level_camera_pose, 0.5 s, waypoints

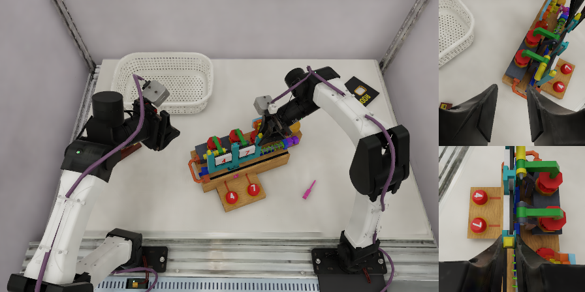R 106 775 471, -81 50 -30, -35 0 94, 14. L -125 664 442, 63 42 65, 73 -7 -68, 37. Camera 958, -1 86 50, 100 1 0
R526694368419550470465500594014 L469666361563542565573493432037

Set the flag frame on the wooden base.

R526696367419550470465500594000 L469666361564542564573493432037
